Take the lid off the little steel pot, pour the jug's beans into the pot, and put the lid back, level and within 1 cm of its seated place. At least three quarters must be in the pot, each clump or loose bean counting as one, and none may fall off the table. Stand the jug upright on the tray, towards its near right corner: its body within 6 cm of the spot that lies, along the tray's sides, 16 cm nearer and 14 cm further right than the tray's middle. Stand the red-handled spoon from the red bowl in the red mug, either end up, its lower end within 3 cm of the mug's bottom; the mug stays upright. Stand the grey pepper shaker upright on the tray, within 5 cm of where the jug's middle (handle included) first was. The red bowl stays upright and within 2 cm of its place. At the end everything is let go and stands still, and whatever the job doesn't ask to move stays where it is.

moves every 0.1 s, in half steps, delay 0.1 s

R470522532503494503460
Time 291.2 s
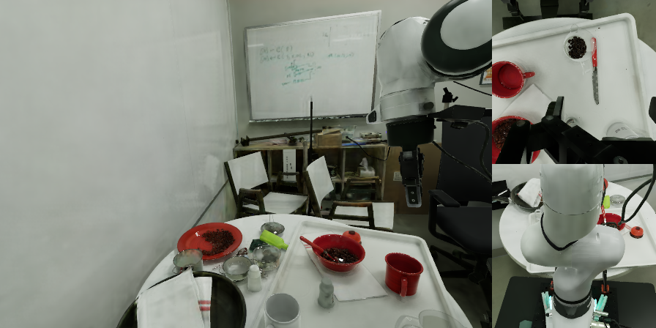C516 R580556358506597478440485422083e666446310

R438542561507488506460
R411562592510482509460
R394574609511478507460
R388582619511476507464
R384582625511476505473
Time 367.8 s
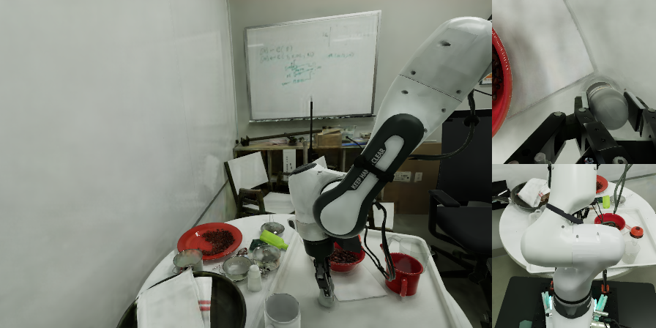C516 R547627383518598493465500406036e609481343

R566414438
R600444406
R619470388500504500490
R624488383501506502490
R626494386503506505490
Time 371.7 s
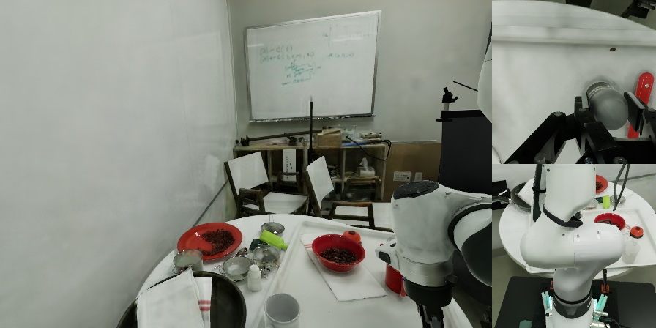C516 R589629344518598493461500408036e622463330

hold
hold
hold
hold
R500500500498500500534
R500500500498500500534
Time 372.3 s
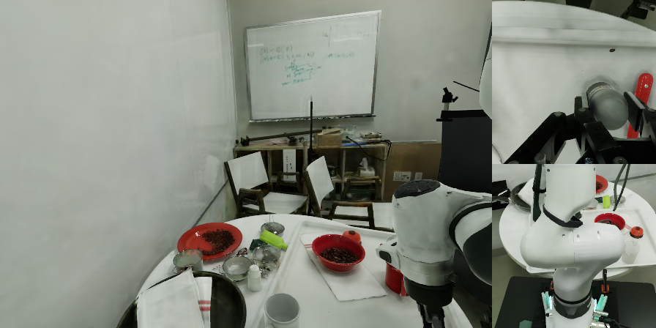C516 R589629344517598493461500408036e622462330

R500500500498500500534
R500500500498500500527
R498476501498500500518
R495452503498500500510
R491404504
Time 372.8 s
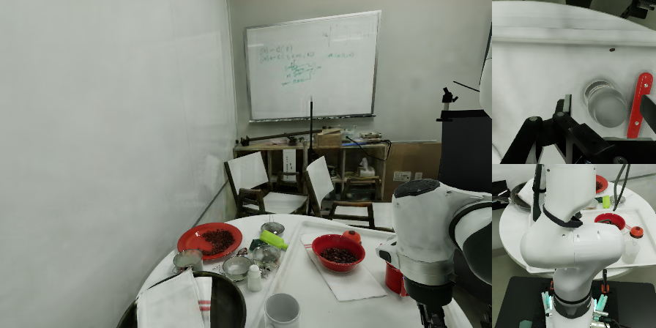C516 R589628344517598493461500408069e624461329

R489364504
R489332504
R491318502
R499364498
R505418495
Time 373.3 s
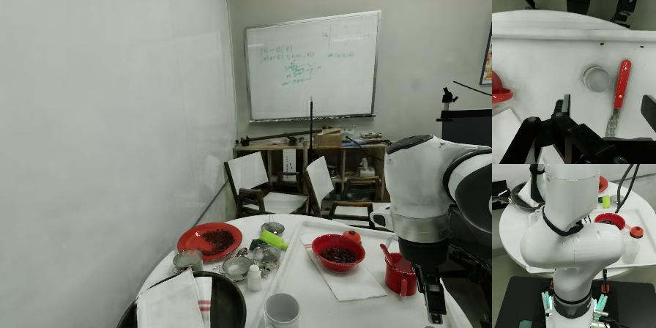C516 R585605346518598493460500408070e640452321

R510468492
R512498493
R508508494
R502506499
R498504501
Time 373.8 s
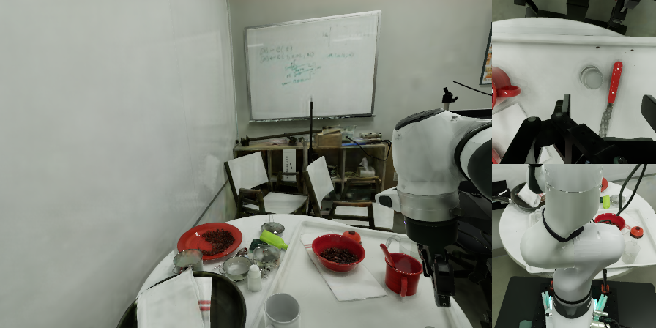C516 R586597345517598493461500408070e650448316

R495502503
R495502503
R493502503
R493502503
R493500503
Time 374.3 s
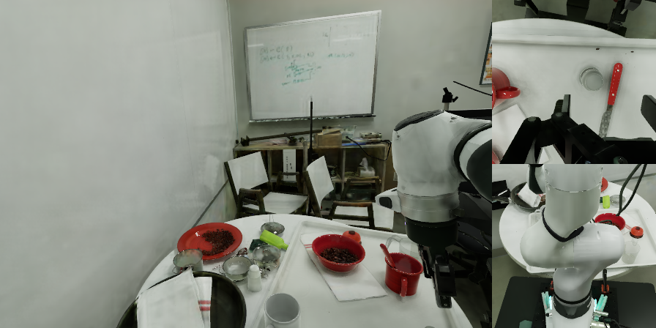C516 R587598345517598492462500408070e650448317

R496500501
hold
hold
hold
hold
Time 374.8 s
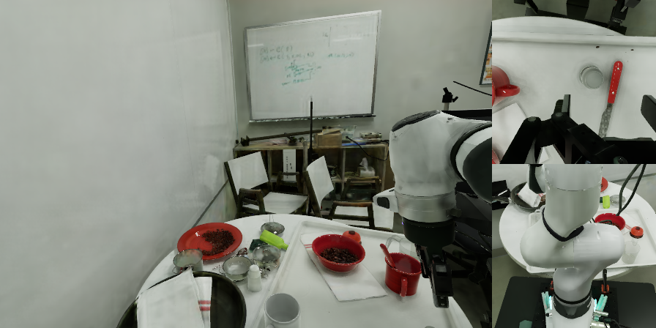C516 R586598346518598492462499408070e649449317

hold
hold
hold
hold
hold
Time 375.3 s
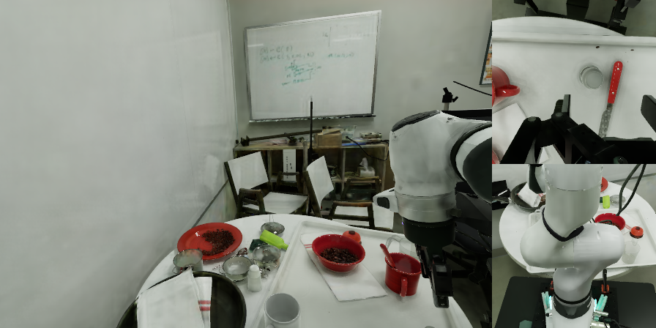C516 R586598346518598492462499408070e649449317

hold
hold
hold
hold
hold
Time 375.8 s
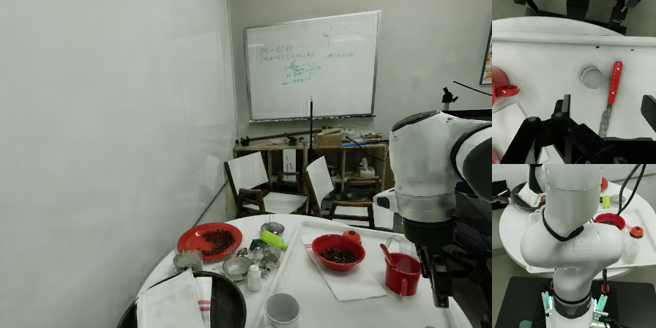C516 R586598346518598492462499408070e649449317

done
